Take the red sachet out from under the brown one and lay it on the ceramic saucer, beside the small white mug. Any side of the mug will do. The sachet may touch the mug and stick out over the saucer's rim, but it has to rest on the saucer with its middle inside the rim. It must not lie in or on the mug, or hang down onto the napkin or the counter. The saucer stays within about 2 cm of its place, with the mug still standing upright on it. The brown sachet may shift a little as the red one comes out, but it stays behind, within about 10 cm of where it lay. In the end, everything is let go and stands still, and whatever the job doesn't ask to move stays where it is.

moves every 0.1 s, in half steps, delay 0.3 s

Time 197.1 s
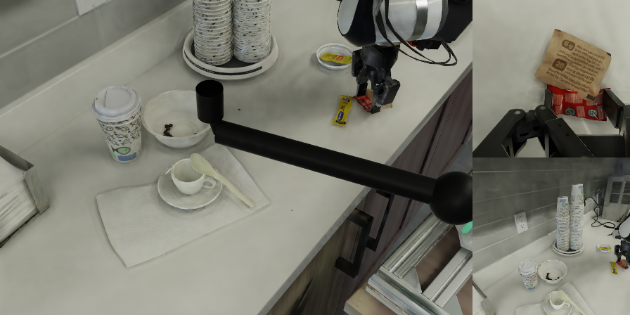C545 R573692480500600500540500408057e591530424

hold
hold
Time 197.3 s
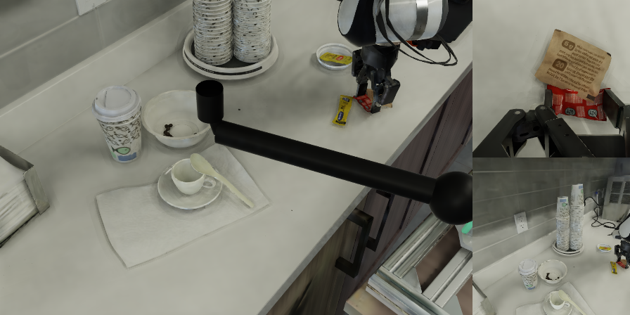C545 R573692480501600500540500408057e591530424

R496494498
R496490498
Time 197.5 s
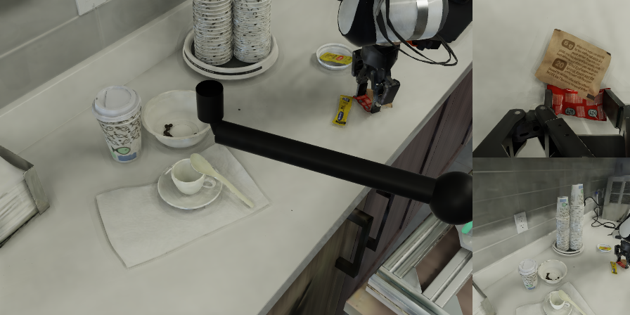C545 R573692480500600500540500408057e591530424

R489482493
R483476487
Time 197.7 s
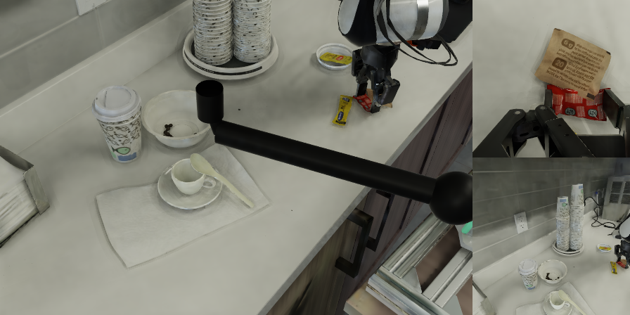C545 R573691480500600500540500408057e591530424

R468468476
R457462467
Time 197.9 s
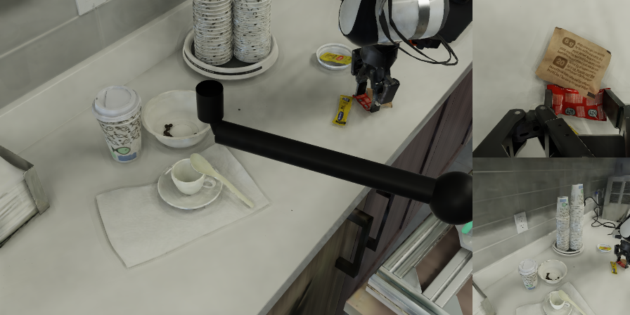C545 R572691480501600501540500408057e592530423

R445454458496498502490
R436446453494496502490
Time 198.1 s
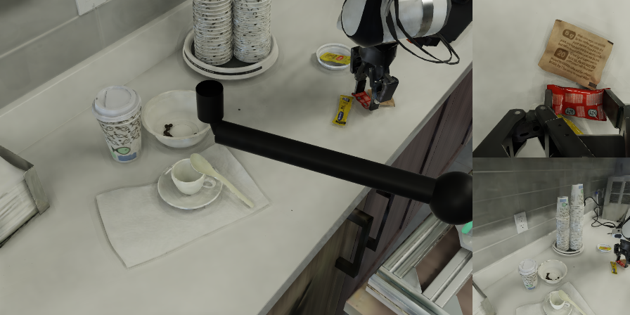C545 R571689480501600502540501408057e594529422

R432448447494496502490
R430450447496496500490
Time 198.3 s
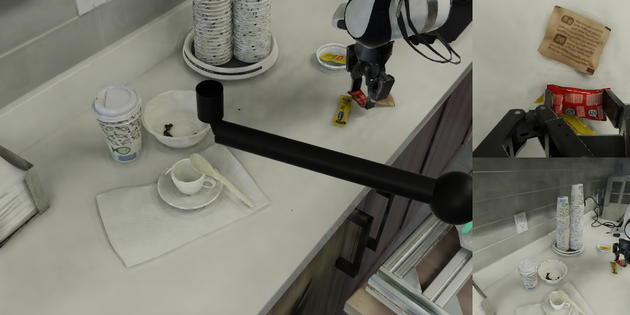C545 R568687478501600502541501409057e597528420

R428454445496494500490
R447468458
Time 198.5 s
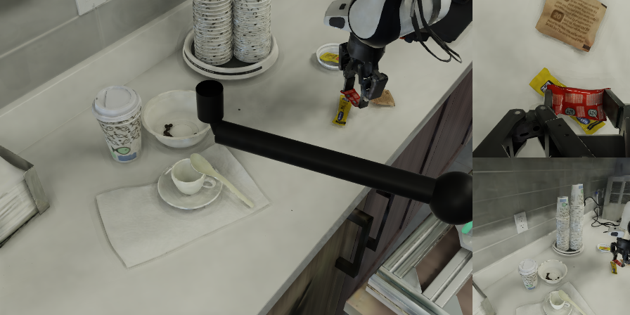C545 R563683475501600501542501409057e601526418

R447472456
R443474456498496496490
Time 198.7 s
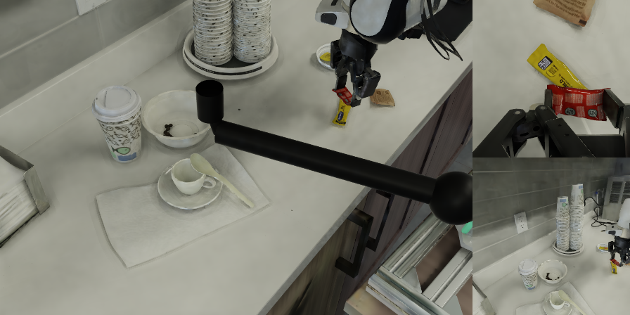C545 R559680472500600501543501410057e605526416

R434472449498494496490
R445476462498494496490
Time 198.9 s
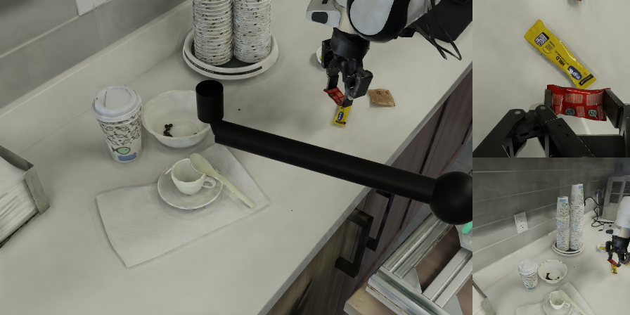C545 R553677468499600501544501410057e608525415

R441474464500494496490
R439474462500494496490
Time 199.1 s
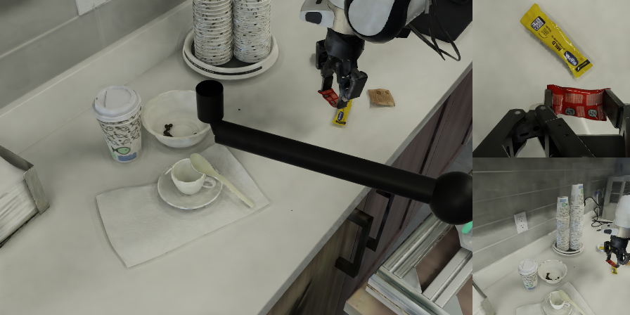C545 R550676465499600500545501410057e609525414

R428470455500494496490
R443478466498494494490
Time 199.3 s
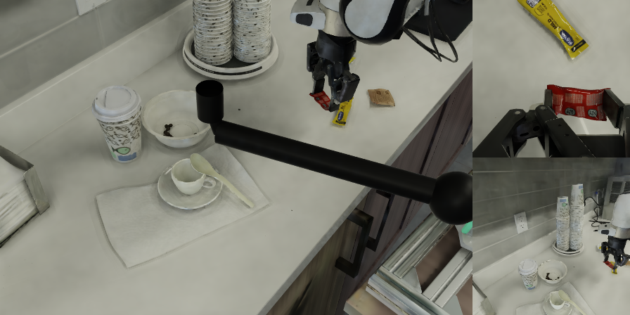C545 R544674460498600500546501411057e610525412

R439478462498494494490
R435478461498494494490
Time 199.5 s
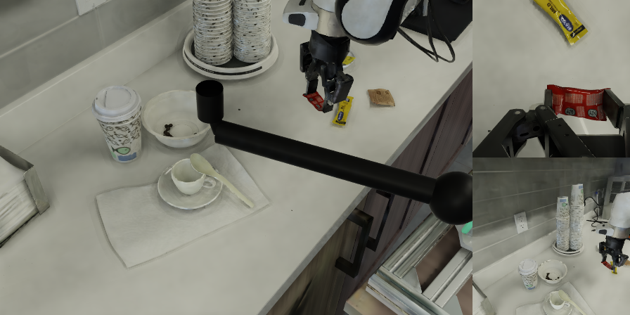C545 R540672457498600501548502412057e610524411

R424476451498494494490
R437482459496496496490
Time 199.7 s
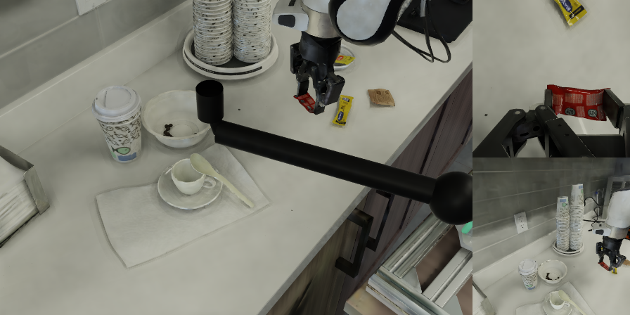C545 R536670454498600501549502413057e610524411

R435484457496496494490
R432486455496496494490
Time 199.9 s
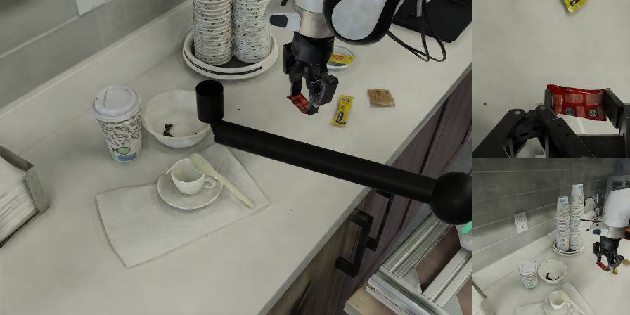C545 R531668451498600501551502414057e609524410

R422486450498496494490
R435494459498496494490
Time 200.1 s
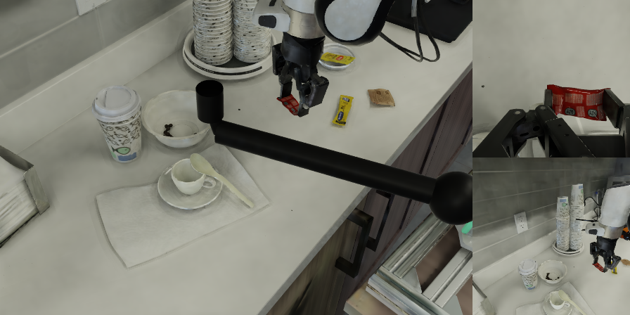C545 R527666448498600501552502415057e608524409

R431498457497496492490
R426502453495496492490
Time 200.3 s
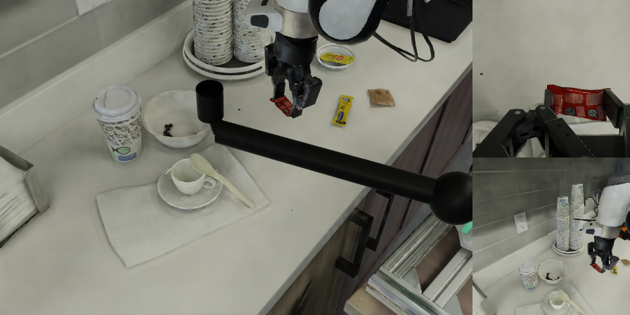C545 R523664445497600501553502416057e608524409

R416500446495496492490
R431504457497496492490
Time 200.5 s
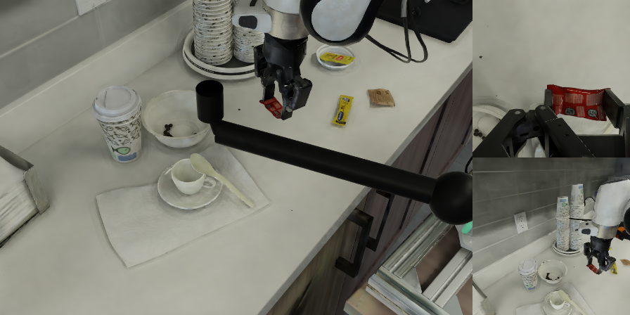C545 R518663441497600501555503416057e606524408

R426508453497496492490
R424510451497496492490
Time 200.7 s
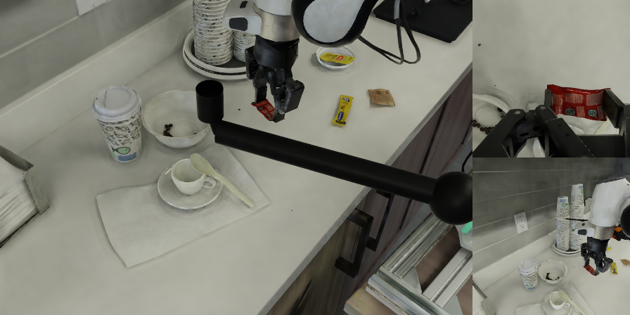C545 R514662438497600501556503417057e604524408

R413510442495494492490
R428512453495496492490
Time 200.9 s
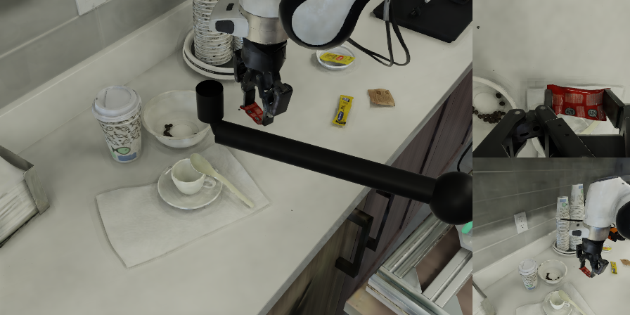C545 R509661435497600501557503418057e601525407

R426514449495496492490
R422518448495494492490
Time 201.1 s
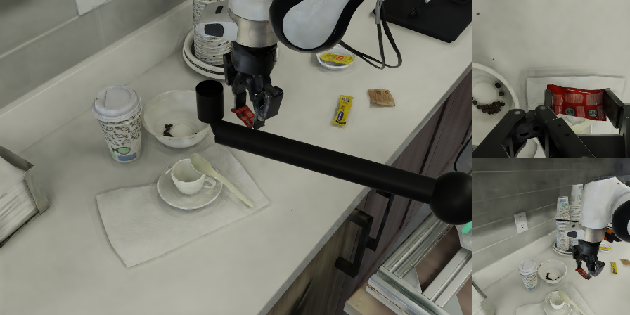C545 R504660432497600502558503418057e598525407

R413518440495494492490
R428520449495496492490
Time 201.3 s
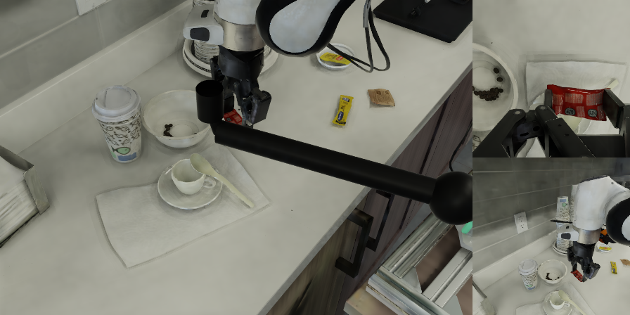C545 R500660429497600501559503419057e596526406

R426524447497496492490
R422526444495494492490
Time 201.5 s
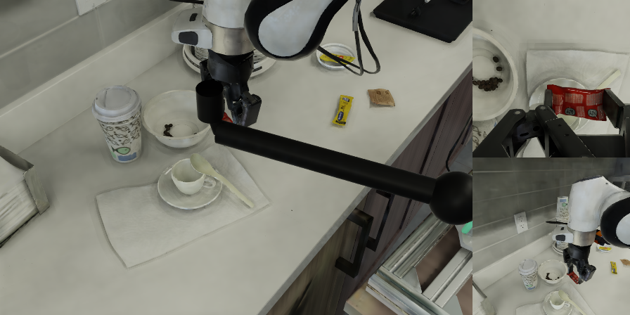C545 R496660427497600501560503420057e593526405

R417526440495494492490
R428524445495496492490
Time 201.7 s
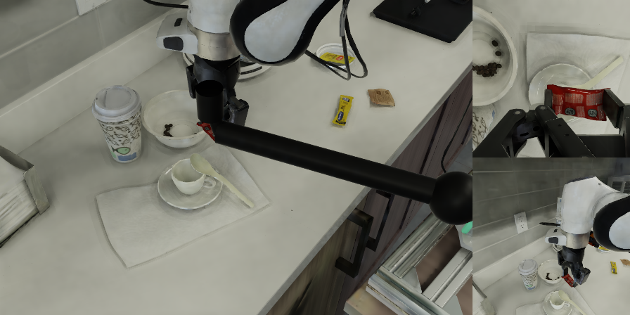C545 R490660422497600501561503421057e588528404

R434526451495496492490
R442526454495496492490
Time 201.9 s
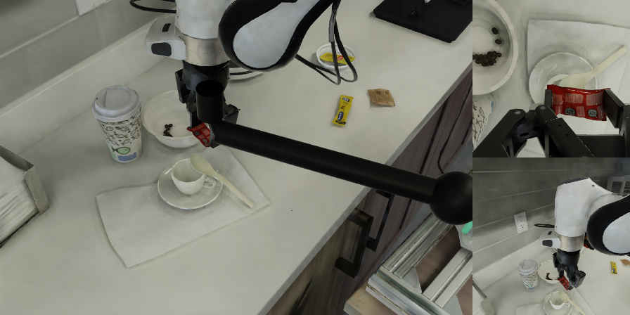C545 R485660420497600502563503422057e585529404

R447526458495498492490
R453524459495498492490
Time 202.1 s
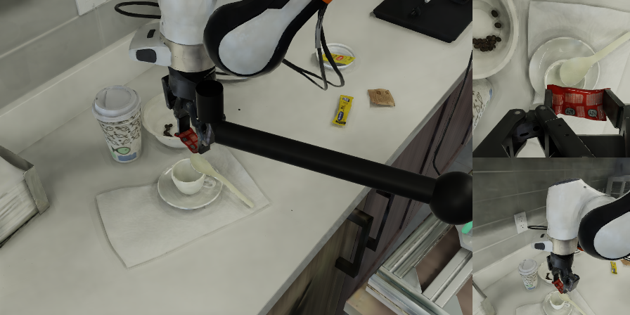C545 R481660416497600502564503423057e582530403

R459524463495498492490
R463524465495498492490
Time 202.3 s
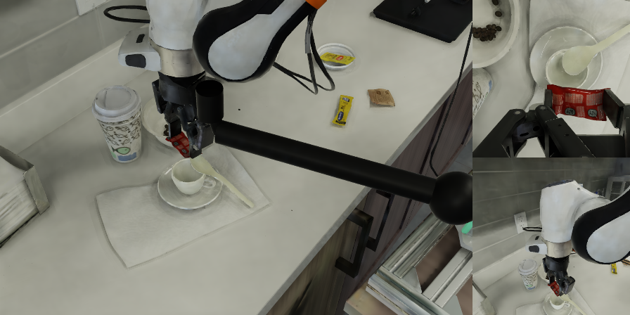C545 R478660415497600502564503423057e579531402

R468522468493498492490
R472522468493498492490
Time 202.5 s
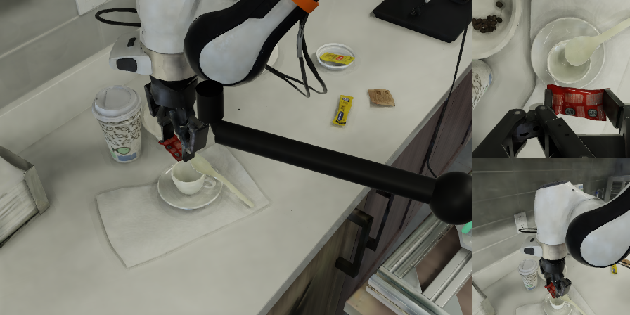C545 R475661413497600502565503424057e577532401

R474522468493498492490
R474522468495498492490
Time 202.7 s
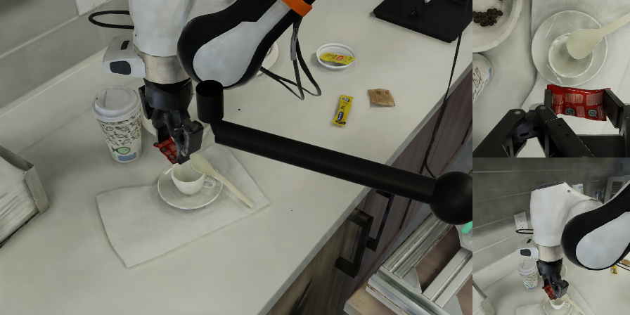C545 R473661412497600502565503424057e575533401

R478522470496498494490
R482522473496500494490
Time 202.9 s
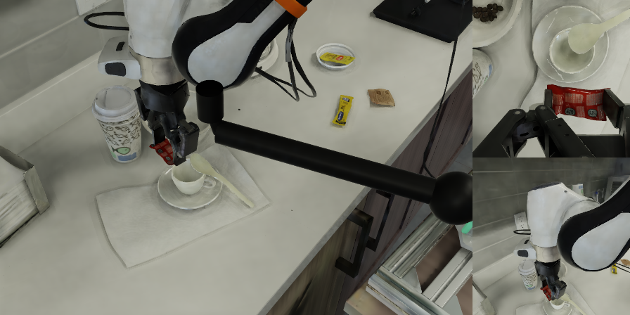C545 R471661411498600502565503424057e574534401

R486522477493500492490
R488522479493500492490
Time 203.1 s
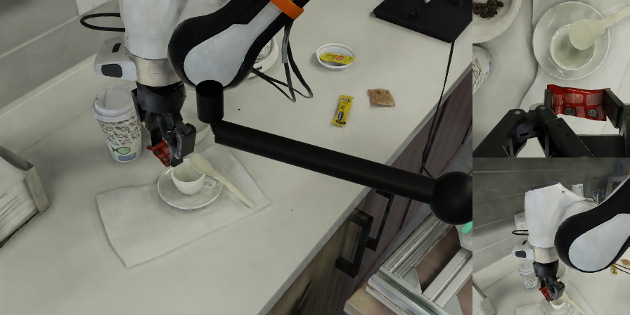C545 R471661410498600502566503425057e574534401

R491522481493500492490
R491522481496500494490
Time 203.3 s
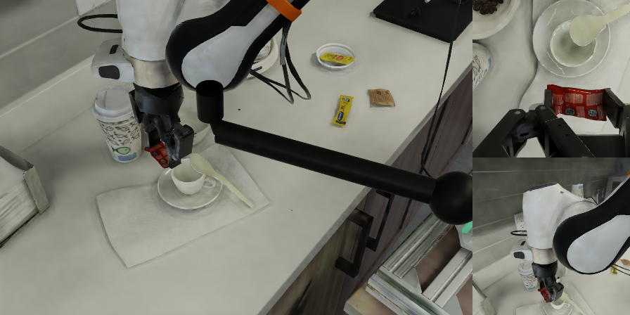C545 R470661410497600502566503425057e573534400

R491520483496498494490
R493514488
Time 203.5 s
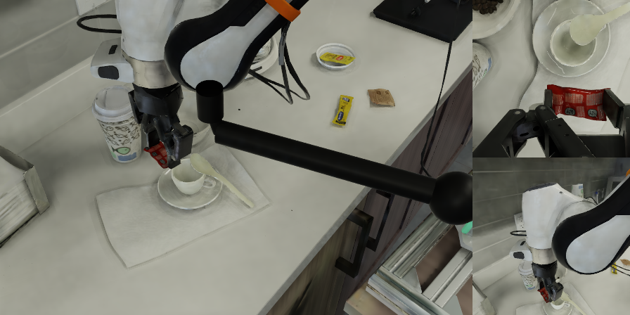C545 R469661409498600502566503425057e573534400

R496506494
hold
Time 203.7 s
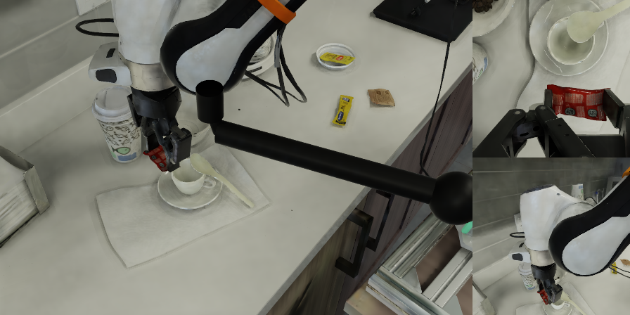C545 R469662408499600501565502424057e572535400

R500496504
R502496504
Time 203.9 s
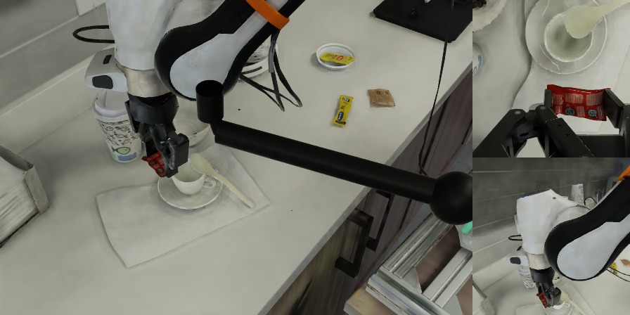C545 R469664407500600500565500424057e570536400

R504496504
R504496502
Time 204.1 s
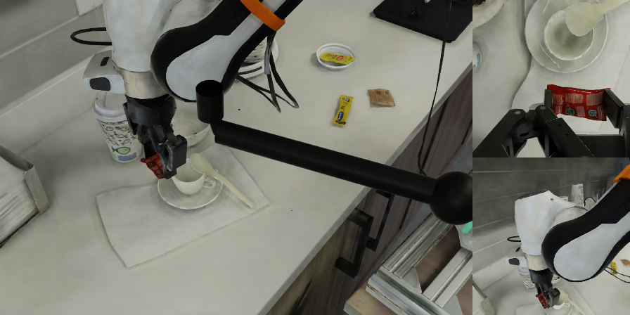C545 R468664406501600500566499425057e569537400

R504496500
R504496500
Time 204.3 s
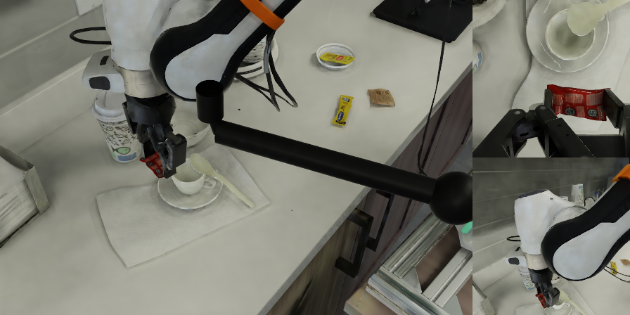C545 R468664407501600500566499425057e569537400

R504498500
R504498500
